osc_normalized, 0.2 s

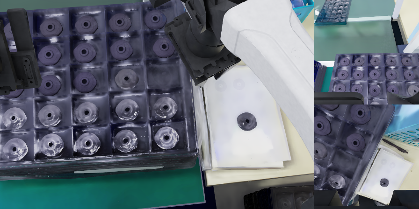R 312 -90 239, 14 4 -99, 38 -92 1, 27. L 337 211 334, 77 1 -64, -1 -100 -3, 73. Camera 97 19 848, 29 -3 -96, -11 -99 0

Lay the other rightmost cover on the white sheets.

[0.050, 0.177, 0.003, -0.009, -0.024, 0.093, 0.29, 0.000, 0.000, 0.000, 0.000, 0.000, 0.000, -0.96]
